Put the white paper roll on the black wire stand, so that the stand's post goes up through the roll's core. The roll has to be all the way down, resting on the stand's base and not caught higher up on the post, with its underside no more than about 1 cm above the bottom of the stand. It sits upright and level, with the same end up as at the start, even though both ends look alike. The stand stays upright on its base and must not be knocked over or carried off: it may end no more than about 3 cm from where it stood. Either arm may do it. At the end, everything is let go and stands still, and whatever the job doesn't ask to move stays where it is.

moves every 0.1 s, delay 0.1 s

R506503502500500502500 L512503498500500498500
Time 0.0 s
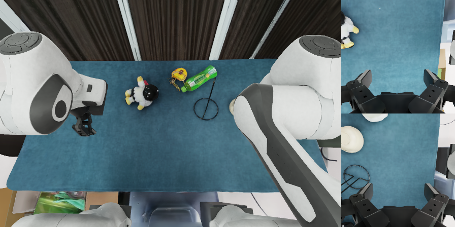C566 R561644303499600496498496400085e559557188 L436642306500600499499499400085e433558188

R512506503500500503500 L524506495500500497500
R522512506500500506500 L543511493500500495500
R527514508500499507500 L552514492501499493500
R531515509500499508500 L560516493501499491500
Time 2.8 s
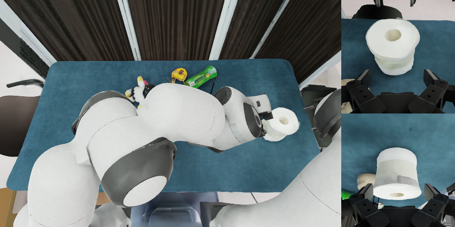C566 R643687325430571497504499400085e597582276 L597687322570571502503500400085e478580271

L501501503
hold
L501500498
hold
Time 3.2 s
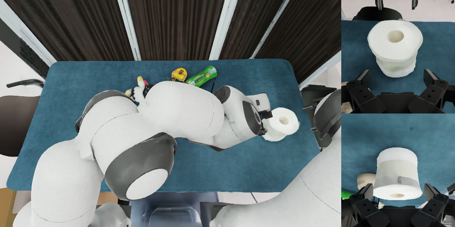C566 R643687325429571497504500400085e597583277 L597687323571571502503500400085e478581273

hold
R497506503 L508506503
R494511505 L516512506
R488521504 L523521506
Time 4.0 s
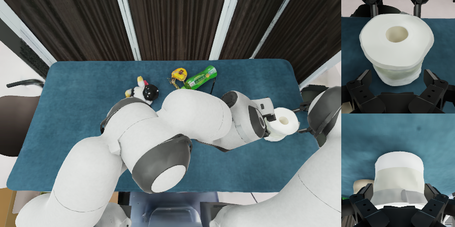C566 R634699326429571497504500400083e596584279 L607699324571570502503499400083e486593275

R495505500500500500473 L507505502500499500473
R496501500500500500477 L505501502501500500477
R496500500500500500486 L505500501500500500486
R492499500500500501495 L507500500500500500495
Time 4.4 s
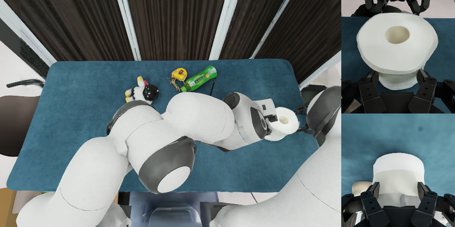C566 R635699326431572498503501400058e595583279 L608700325571571503504500400058e488595275

R486500499 L510499498
R486499499 L510498498
R486498499499499503500 L509497498
R486498499499499503500 L509497498
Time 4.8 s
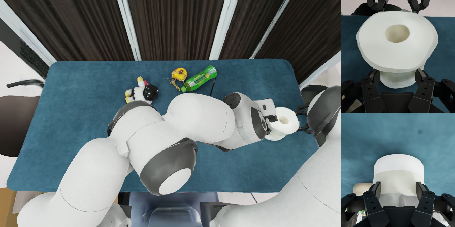C566 R635699326431573499503501400058e595583278 L608700325570571503504500400058e488595274

R486498499499499503500 L509497498
R486498499499499503500 L509497498
R486498499499499503500 L509497498
R486498499499499503500 L509497498
R486498499499499503500 L509497498
R486498499499499504500 L510497498
R486498499499499504500 L510496498
R486498499499499504500 L510496498
R486498499499499504500 L510496498
R486498499499499504500 L510496498
R486487499499499504500 L509485498
R486476499499499504500 L509474499
R484457499498499503500 L507455499
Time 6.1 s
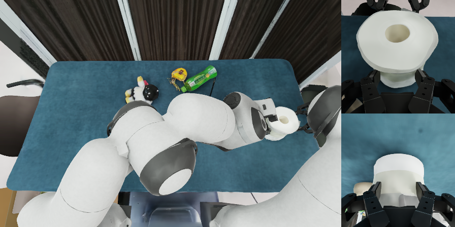C566 R635696327431573499503501400058e594580277 L608697326570571503504501400058e487592273

R482448499498499503500 L505445498
R477443500498499503500 L501440499
R475443501498499504500 L498439500
R471444502498499504500 L493440502
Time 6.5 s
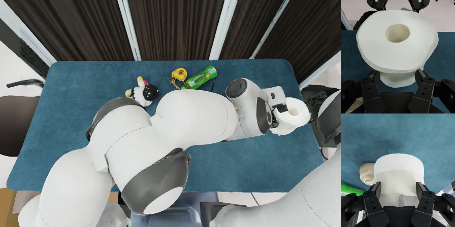C566 R633673328432573499503501400058e589571269 L605674327570571503504501400058e481579266

R467444504499498504500 L490440503
R461447506499498503500 L484444505
R457450507498499503500 L480446507
R450455509498499503500 L472451509
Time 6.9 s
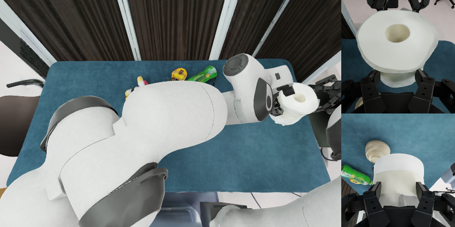C566 R623650331432573499503502400058e583562259 L596652330570571503504501400058e471567259

R446459510498499504500 L469455510
R441466512498498503500 L464463512
R439471514498498503500 L461467514
R435478515498499503500 L458474515
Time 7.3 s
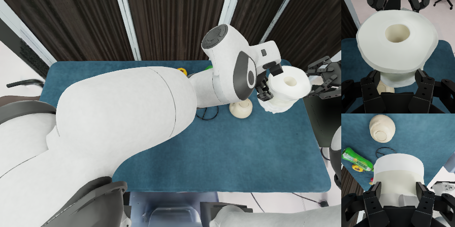C566 R604635338431573499503501400058e576556251 L577636337570571503504500400058e460558252

R434482515498499503500 L457479515
R434488515499499503500 L456485515
R433490516499499503500 L455487516
R432494515499499502500 L455491516
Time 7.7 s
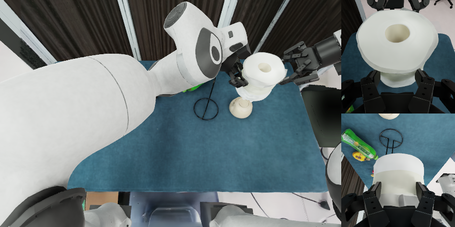C566 R578629347431572499503501400058e570553245 L551630345570571503504500400058e450554246

R433496516 L455493516
R440498514 L462496514
R447500511498499503500 L469497512
R462500506499499503500 L484497507
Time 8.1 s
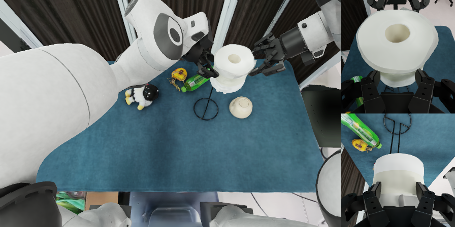C566 R560629353431572499503501400058e566552244 L533630351570571503504500400058e445552245

R470500504 L492497505
R481499500 L503496501
R486499498 L508496499
R489498497 L511496498
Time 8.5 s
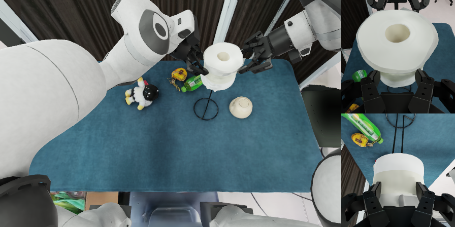C566 R555630354430572499503501400058e565552244 L528631353570571503504500400058e444552245

R488498497 L511496498
R488498497 L511496498
R488498497 L511496498
R488498497 L511496498
R488498497 L511496498
R488498497 L511496498
R488498497 L511496498
R488498497 L511496498
R488498497 L511496498
R488498497 L511496498
R489508496498499502500 L511505497
R489517496498499503500 L512514497499500500500
R490521497498499502500 L512518498
R490516499 L512513500
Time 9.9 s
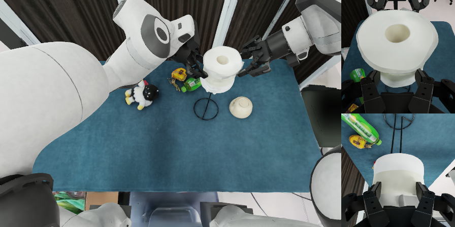C566 R556636354430571498502500400058e566553246 L528637352569572502504499400058e444553246

R488513499 L511511500
R487517498 L510515499
R488529499 L510527499
R489535499 L511533500
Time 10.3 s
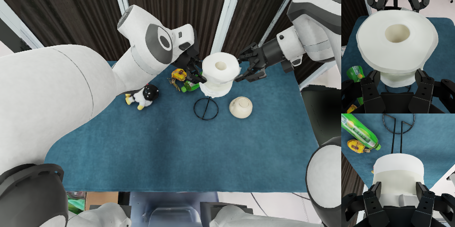C566 R556644354430572498503500400058e565554249 L528645352569572502504499400058e446554250

R489544499 L511543500
R489550499 L511548500
R488555499 L511554500
R488557500 L511555500
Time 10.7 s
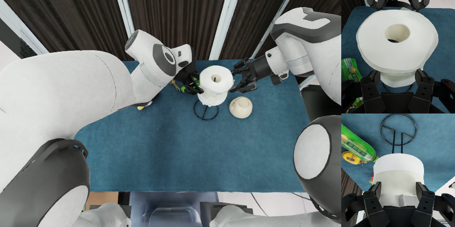C566 R556669353430572498503500400058e566559260 L528670352569572502504499400058e451560260

R489554500 L512552500
R489552500500499503500 L512549501
R489544501 L513541501
R489538501 L512536501
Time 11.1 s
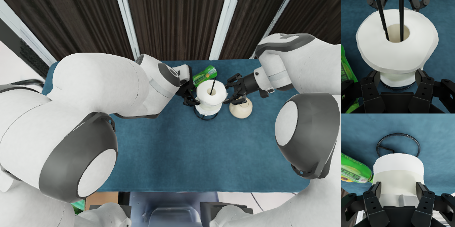C566 R556691353430571498503500400058e566565270 L528691352569573502504499400058e455567270

R489526501 L512524501
R489518500 L512516501
R489509500 L512507501
R489506500 L512504500
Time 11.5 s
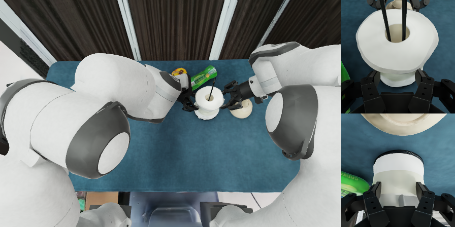C566 R556698353430571498503500400058e566569275 L528699352569572503504500400058e456571275

R488503500 L512500500
R488501499 L512499500
R488500499 L511498500
R488500499 L511498500
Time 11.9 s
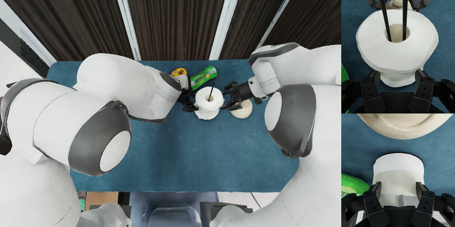C566 R556699353430571498503500400058e566570276 L529699352569572503504500400058e457571276

R488500499 L511498500
R488500499 L511498500
R488500499 L511498500
R488500499 L511498500
R488500499 L511498500
R488500499 L511498500
R488500499 L511498500
R488500499 L511498500
R488500499 L511498500
R492500499500499501527 L507498499500501498527
R497500500500499501527 L503498499500501497527
R509491500500499501524 L491489499500501498524
R524482501500500501515 L476481500500500499515
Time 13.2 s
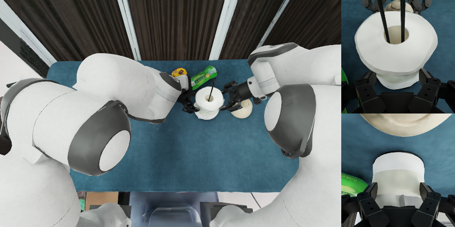C566 R557697354430571498504501400082e568568274 L527697353571571503504500400082e454568273

R536466501500500500506 L465466498500500500505
R537458500 L463458495
R519474501 L479474496
R504494500 L495494496
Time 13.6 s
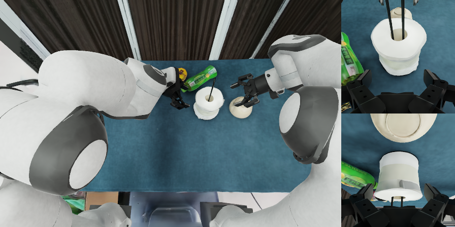C566 R569684354429571498503501400085e570566271 L515684352571570503504501400085e450563268

R496509499 L504509498
R498504500 L503504501
R501497501 L500497503
hold
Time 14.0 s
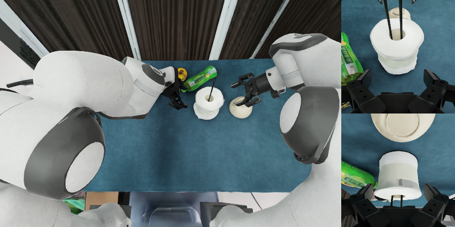C566 R569685354430571498504501400085e570566271 L516685352571571503504501400085e449563267

hold
hold
hold
hold
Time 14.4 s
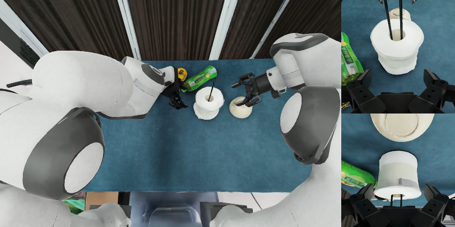C566 R568685354430571498504500400085e570566271 L516685352571571503504500400085e449562267

hold
hold
hold
hold
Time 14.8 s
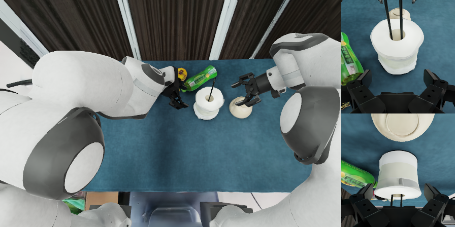C566 R568685354430571498504500400085e570566271 L516685352571571503504500400085e449563267

hold
hold
hold
hold
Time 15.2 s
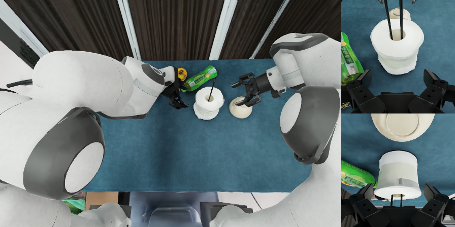C566 R568685354430571498504500400085e570566271 L516685352571571503504500400085e449563267

hold
hold
hold
hold
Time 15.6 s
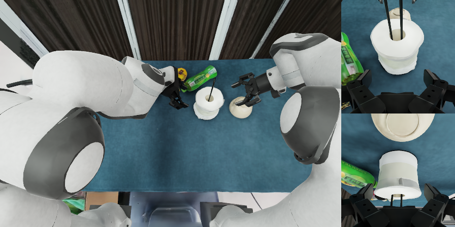C566 R568685354430571498504500400085e570566271 L516685352571571503504500400085e449563267

done
